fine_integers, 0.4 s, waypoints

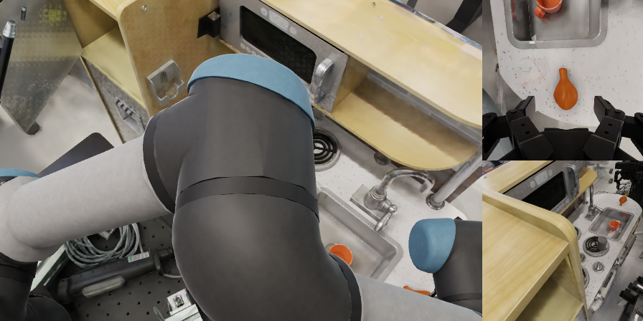R 607 -423 103, -5 6 -100, 100 2 -5, 72. Camera 202 -289 921, 34 36 -87, 72 -69 0
60732,-42263,10270,-21448,-21869,-71,7192

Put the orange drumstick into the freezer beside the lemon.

61093,-43997,10665,-20359,-22877,90,7188
